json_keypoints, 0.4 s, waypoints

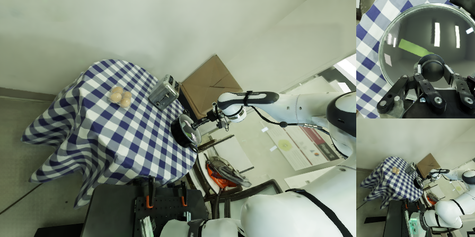R 550 -209 151, 0 0 -100, -48 88 0, 47. Camera 74 422 461, 64 -63 -45, -15 -67 73
{"arm": {"points": [549.9, -208.5, 271.2, 565.7, -237.9, 151.2, 534.0, -179.4, 151.2]}}

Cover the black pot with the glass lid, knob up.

{"arm": {"points": [549.1, -207.7, 268.7, 568.8, -245.7, 148.6, 528.0, -169.5, 148.9]}}
